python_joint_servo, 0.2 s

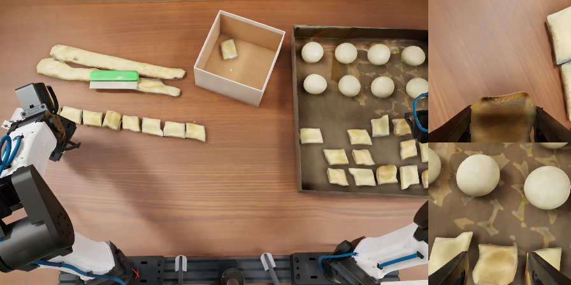R joints -44 104 64 -23 -30 -45, 352 -477 85, 63 9 -77, 13 -99 -1, 48. L joints 23 101 57 -28 -15 -42, 317 427 49, 18 35 -92, 92 -40 3, 44. Camera 38 27 919, 29 0 -96, -2 -100 -1
right.servo_j([-0.772, 1.817, 1.112, -0.394, -0.529, -0.788])
right.gripper.move(0.048)
left.servo_j([0.394, 1.755, 0.994, -0.487, -0.269, -0.732])
left.gripper.move(0.044)

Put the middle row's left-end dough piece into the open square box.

right.gripper.move(0.049)
left.servo_j([0.394, 1.752, 0.994, -0.480, -0.276, -0.736])
left.gripper.move(0.042)
